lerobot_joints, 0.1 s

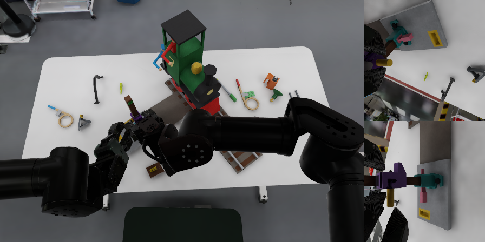R joints -76 -19 94 -102 74 -22 55, 469 143 152, 57 40 -72, -57 82 0, 39. L joints -82 59 -108 -138 -107 -57 -61, 434 182 142, 79 -4 -61, 57 40 72, 23. Camera 161 -12 856, 39 1 -92, 0 -100 -1
{"right_j1.pos": -75.9, "right_j2.pos": -19.1, "right_j3.pos": 94.0, "right_j4.pos": -102.0, "right_j5.pos": 74.4, "right_j6.pos": -22.2, "right_j7.pos": 55.5, "right_grip.pos": 41, "left_j1.pos": -82.0, "left_j2.pos": 58.8, "left_j3.pos": -107.6, "left_j4.pos": -137.7, "left_j5.pos": -106.7, "left_j6.pos": -56.5, "left_j7.pos": -60.8, "left_grip.pos": 24}

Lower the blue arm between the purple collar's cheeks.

{"right_j1.pos": -76.7, "right_j2.pos": -21.7, "right_j3.pos": 92.9, "right_j4.pos": -107.3, "right_j5.pos": 72.4, "right_j6.pos": -22.4, "right_j7.pos": 58.6, "right_grip.pos": 43, "left_j1.pos": -86.0, "left_j2.pos": 61.6, "left_j3.pos": -104.6, "left_j4.pos": -142.6, "left_j5.pos": -97.3, "left_j6.pos": -61.4, "left_j7.pos": -62.6, "left_grip.pos": 25}
